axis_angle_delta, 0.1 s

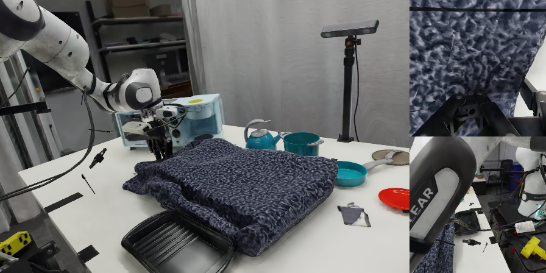R 650 328 24, -1 -3 -100, -1 100 -2, 46. Camera 168 -477 394, 63 71 -31, 71 -69 -15

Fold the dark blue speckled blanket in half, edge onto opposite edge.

position: -0.1 0.1 -1.3; rotation: 0.83 -0.50 -0.26 1.6; gripper: 0.5
